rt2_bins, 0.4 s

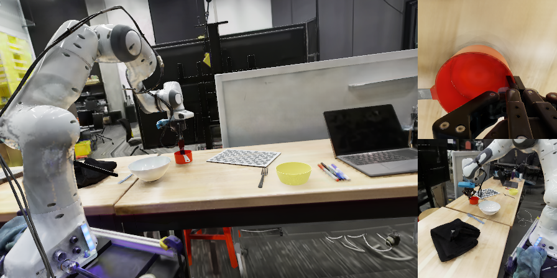R 664 -11 41, -4 -2 -100, 86 50 -4, 4. Camera -378 -590 367, 90 37 -23, 35 -93 -12

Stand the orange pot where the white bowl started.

0 125 125 154 128 128 128 255
